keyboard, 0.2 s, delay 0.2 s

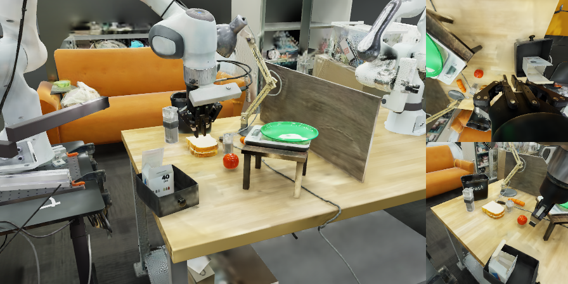R -39 374 1002, -1 98 21, -91 7 -41, 19. Camera 576, 0 38 93, 100 0 0

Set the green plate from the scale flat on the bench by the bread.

> d42 r8 w17 k1 e9 l8 x1
